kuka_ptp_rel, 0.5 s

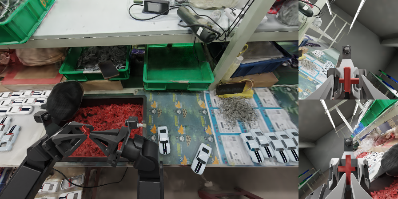R joints -44 10 6 -61 -97 41 64, 578 -105 283, 27 92 29, 82 -6 -57, 6. L joints 53 1 -28 47 91 -47 -41, 586 -83 291, 16 -92 35, -82 7 56, 36. Camera 484 -276 634, 52 3 -85, 0 -100 -4

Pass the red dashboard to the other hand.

R: GRIP(0.0)
L: PTP_REL {A1 0.05, A2 -0.41, A3 -0.07, A4 0.49, A5 0.63, A6 0.34, A7 -0.32}
L: GRIP(38.3)
